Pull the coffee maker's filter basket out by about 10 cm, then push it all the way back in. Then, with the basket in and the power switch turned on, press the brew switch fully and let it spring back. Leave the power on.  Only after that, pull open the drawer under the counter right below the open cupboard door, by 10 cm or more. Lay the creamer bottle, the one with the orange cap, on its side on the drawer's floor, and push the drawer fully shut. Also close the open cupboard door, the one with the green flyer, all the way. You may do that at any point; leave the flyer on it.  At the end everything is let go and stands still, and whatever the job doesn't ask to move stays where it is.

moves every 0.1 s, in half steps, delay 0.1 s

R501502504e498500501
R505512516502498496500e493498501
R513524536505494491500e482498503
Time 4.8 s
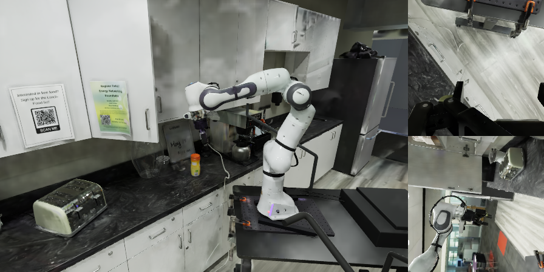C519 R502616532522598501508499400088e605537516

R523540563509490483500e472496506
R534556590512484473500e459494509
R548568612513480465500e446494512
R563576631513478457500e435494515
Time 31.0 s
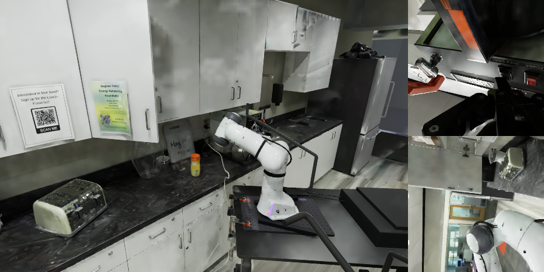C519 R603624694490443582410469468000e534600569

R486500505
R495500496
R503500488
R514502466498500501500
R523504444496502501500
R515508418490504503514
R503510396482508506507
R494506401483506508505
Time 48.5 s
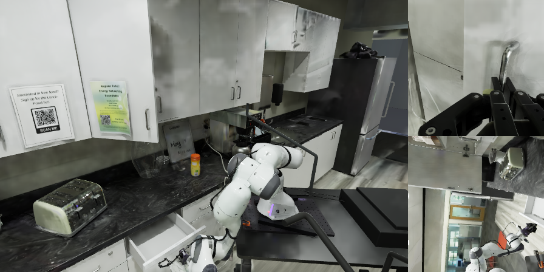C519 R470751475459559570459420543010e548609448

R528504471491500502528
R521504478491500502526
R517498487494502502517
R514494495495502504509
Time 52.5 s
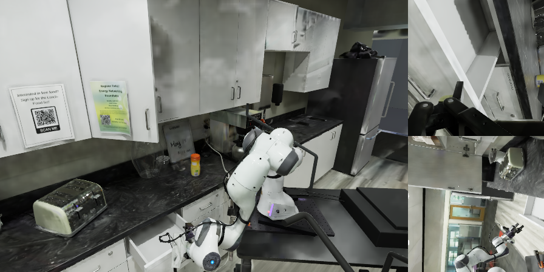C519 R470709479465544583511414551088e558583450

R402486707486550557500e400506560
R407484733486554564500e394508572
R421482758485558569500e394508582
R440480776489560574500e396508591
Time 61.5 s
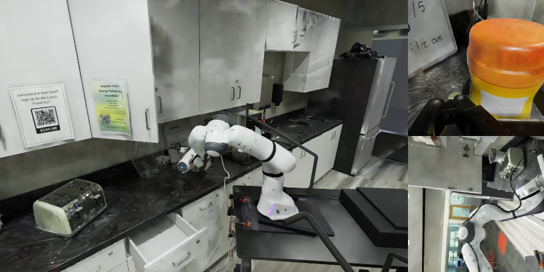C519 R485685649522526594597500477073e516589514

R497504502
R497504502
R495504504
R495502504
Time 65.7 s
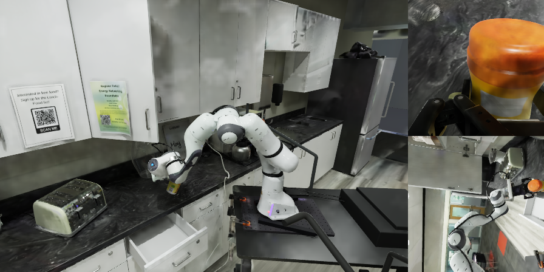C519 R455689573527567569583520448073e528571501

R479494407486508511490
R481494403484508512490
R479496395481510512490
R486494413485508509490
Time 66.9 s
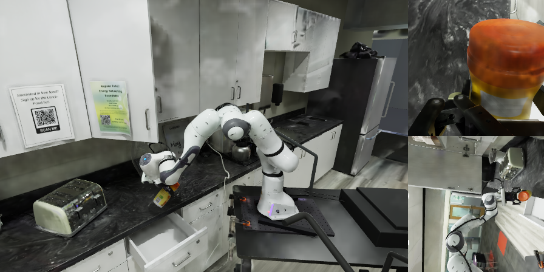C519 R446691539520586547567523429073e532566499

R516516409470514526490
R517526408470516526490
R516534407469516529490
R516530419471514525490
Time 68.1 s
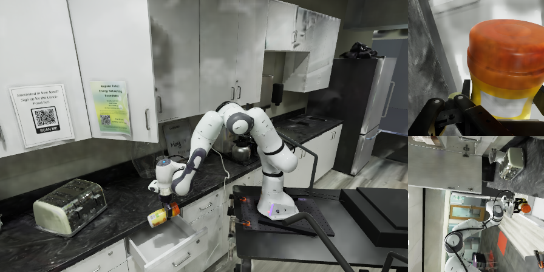C519 R447709507495599510542511410073e533564501

R507558457480512520490
R504570466483510518490
R503578475485508517490
R503566480488506514490
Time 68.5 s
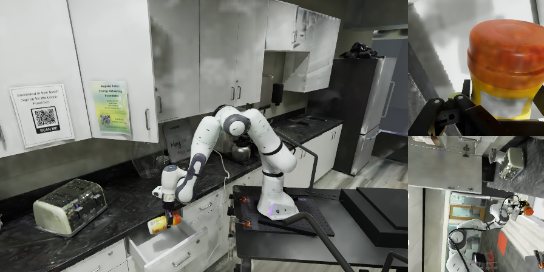C519 R448719502488599501534506406073e529569503

R502574486491502515490
R498580491493502513490
R494590492493500513490
R492576493494500512490
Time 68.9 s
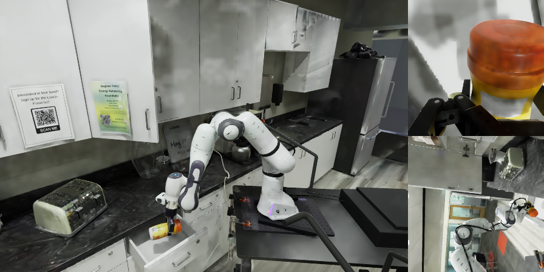C519 R449731501484599498530503405073e523576506

R489580496494498512490
R488580494494498512490
R487578493494498512490
R488572494494498512490
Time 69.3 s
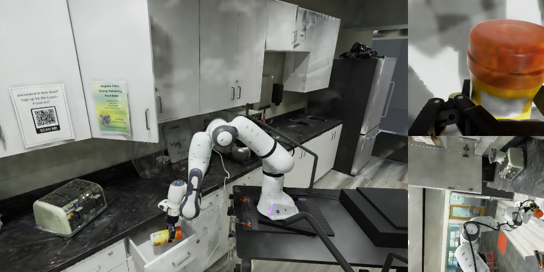C519 R449742501481598495528501404073e518586509

R488550494496498511490
R488542494497496510490
R489532493499496508490
R489528493499494508490
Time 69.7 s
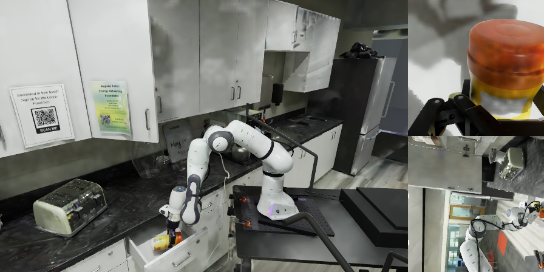C519 R449750501480598494526499403073e515593512

R491526492499494508490
R494524492499494508490
R495518494499494508490
R495518494501492507490
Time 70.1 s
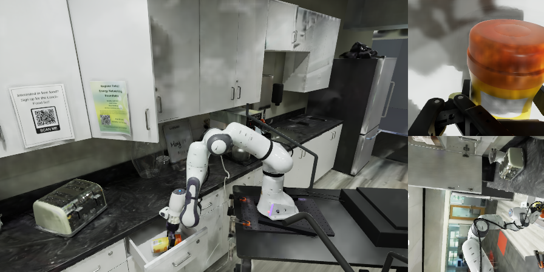C519 R448754501479598493525499403073e514597512

R495518494501492507490
R495518494501492507490
R496514495501492507490
R498510494501492507490
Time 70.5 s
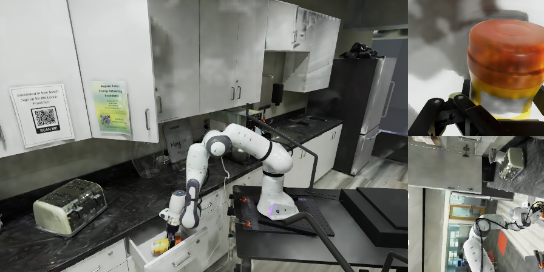C519 R448756501479598493526499403073e513599513

R501508494501492507490
R501508494502494506490
R502508493502494506490
R502506493502494506490
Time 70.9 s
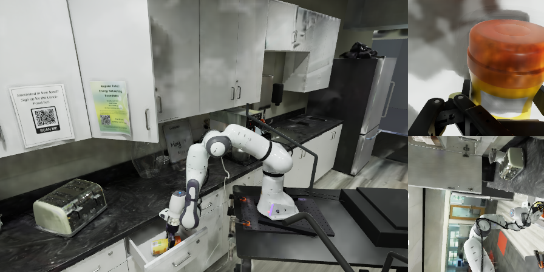C519 R447756501478597493526499403073e513599513

R504506495501494504490
R504506495501496504490
R505506496
R505506496
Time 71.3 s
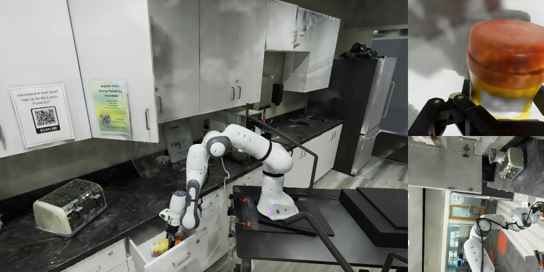C519 R447756500477597493527500404073e513600513

R505506496
R505506496
R505506496
R505506496
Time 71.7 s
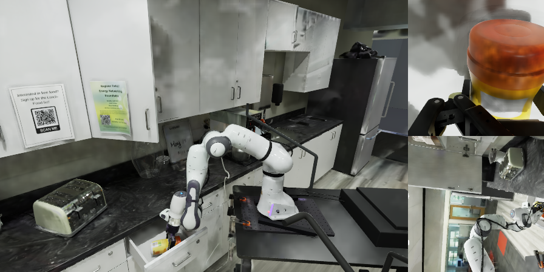C519 R447756500476597493528500404073e513600513

R505506496
R505506496
R505506496499498498515
R505506496499498498515
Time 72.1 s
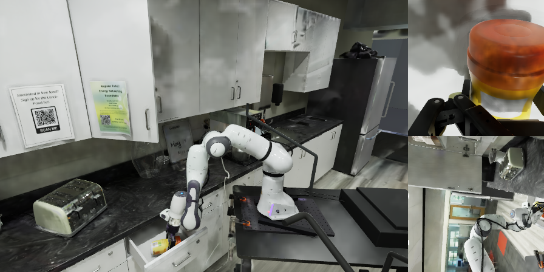C519 R447756500476597493528500404073e513600513

R505506496499498498515
R504506499499500498510
hold
R498498504
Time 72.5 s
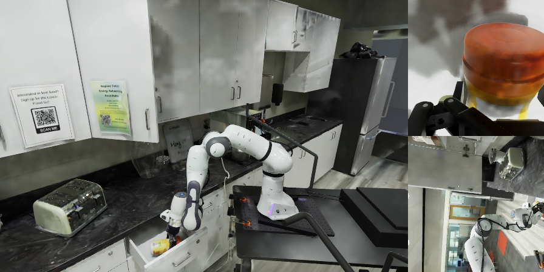C519 R448757499476597493529500404088e513601513

R498496504
R498496501
hold
hold
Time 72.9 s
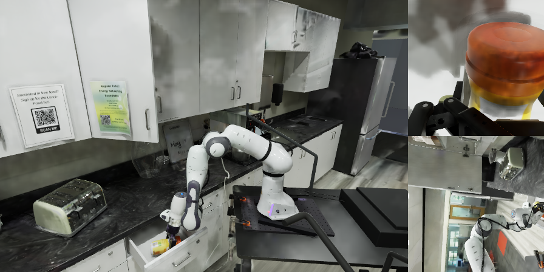C519 R447757500476597492529500404088e513600513

hold
R504474499506492498500
R506448498509486495500
R509400495518474494500
R518360497525464490500
R528332494530458487500
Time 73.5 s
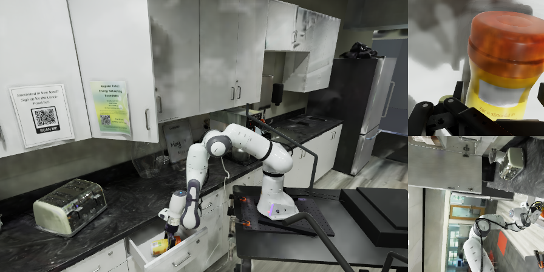C519 R445750499476597495538504408088e515594510

R535362496523468487500
R542362495523468487500
R551386491526466488491
R556400484530460487491
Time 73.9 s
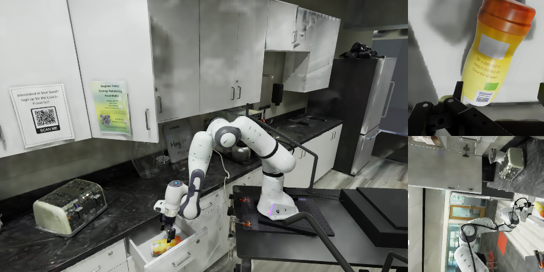C519 R446731496480598502555513418086e523579500

R561426465531458488478
R564448448531458488486
R563470441530458490474
R560480444530460490484
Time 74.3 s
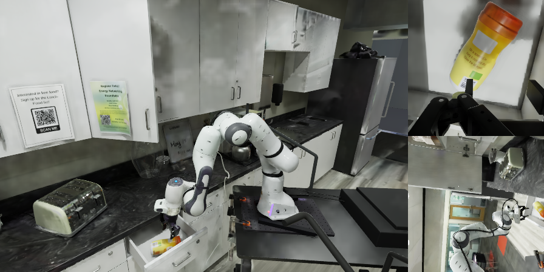C519 R452724489483598512574521436064e530572489

R554484446528460491473
R551484448528462491480
R546486449528462491475
R545488447529462492484
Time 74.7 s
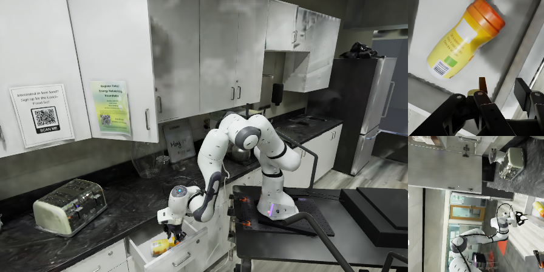C519 R459724479484596521587524457037e537571478

R542492447529462492471
R540496447531460494479
R532514453531460494480
R524530459532458496490
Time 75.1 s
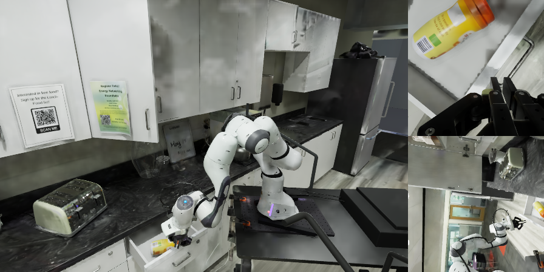C519 R467724469483594530595523481008e543573470

R512548473532460496492
R502562483530460497500
R484566502530462497500
R469566516533462497500
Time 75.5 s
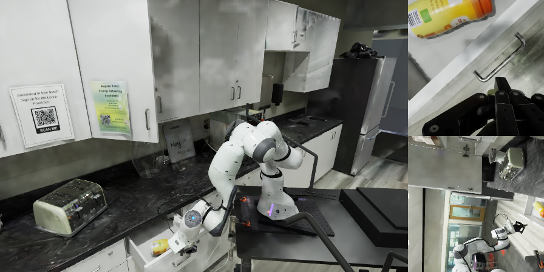C519 R471733465480590538598520504000e545580462

R445550540536468500500
R429534555535472503500
R431516548529478505500
R426504552526482505500
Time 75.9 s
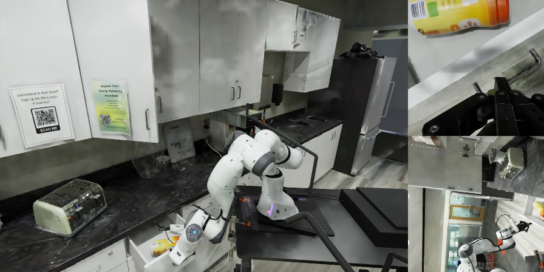C519 R467741471475585547596516521000e544589457

R500500500500500500500
R500500500500500500500
R511498489
R511496489
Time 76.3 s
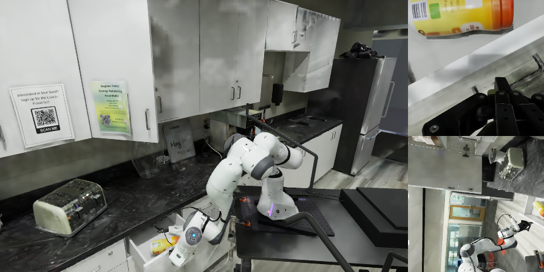C519 R467742472475584548596515524000e543591456

R510494490
R506492495
R505492496
R505492496
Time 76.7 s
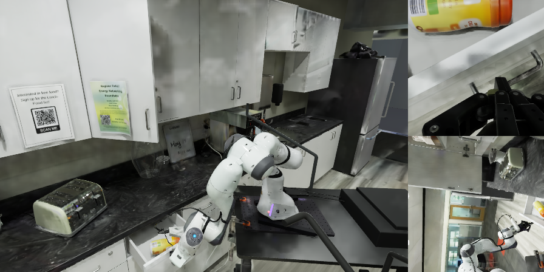C519 R467743472475584548596515524000e543591456

R500492500
R496492505501502502500
R490490510
R487490515504500502500
R482490522507500502500
R477492526510498503500
R469494532512496503500
R459494539515492503500
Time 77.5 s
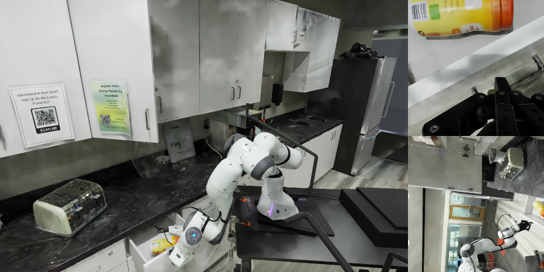C519 R466742473475584549596515524000e543592456

R444494556521490504500
R430492569524488504500
R414492584529488505500
R405490593533486507500
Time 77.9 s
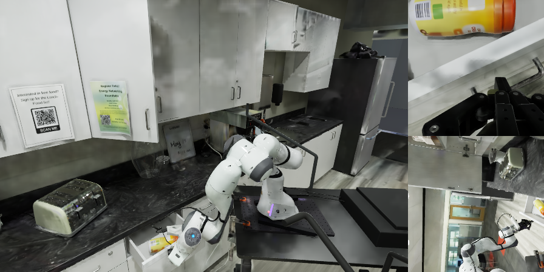C519 R462742478472581552595513530000e542594456

R416490580528488506500
R413490580528488506500
R412490579529486505500
R417490569526486505500
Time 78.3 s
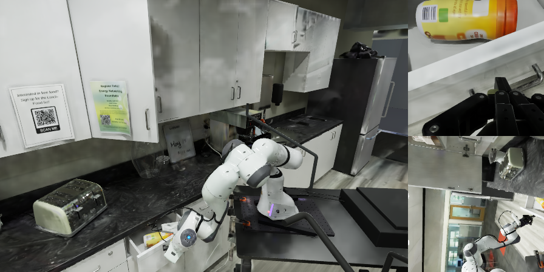C519 R453742489468574559593511536000e540600456

R412490573528486506500
R406490575531484507500
R410488570528486506500
R405488573529486508500
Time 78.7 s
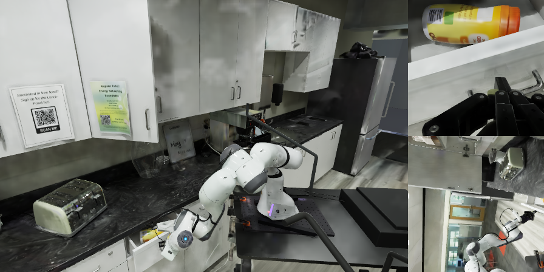C519 R446742498463567565590508543000e538606456

R401486574531484507500
R414486562525486506500
R416488558525486506500
R421488551522488506500
